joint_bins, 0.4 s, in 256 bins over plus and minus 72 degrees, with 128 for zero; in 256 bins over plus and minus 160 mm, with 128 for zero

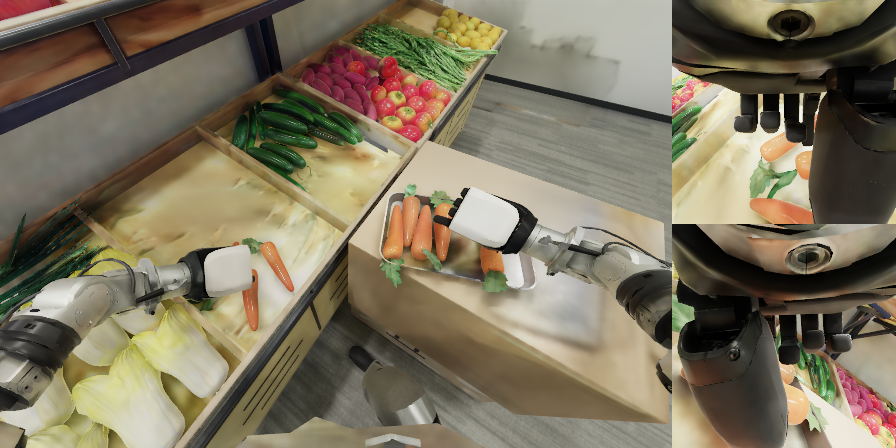R joints -43 -60 57 48 -77 -20 -63, 385 -212 385, 54 14 -83, 23 93 30, 45, tips -28 80 185, -26 139 195, -32 92 126, -46 99 117, -68 102 119. L joints -17 66 -26 16 103 -37 33, 291 280 329, 5 25 -97, -24 94 23, 70, tips -66 -64 183, -69 -151 190, -57 -90 120, -70 -97 107, -91 -102 104. Camera 77 22 830, 58 3 -81, 0 -100 -4

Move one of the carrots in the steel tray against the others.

130 104 123 101 138 119 145 178 128 125 129 128 132 129 128 128 128 128 128 128 128 128 128 128 128 128 128 128 128 128 177 128 128 128 128 128 128 128 128 128 128 128 128 128 128 128
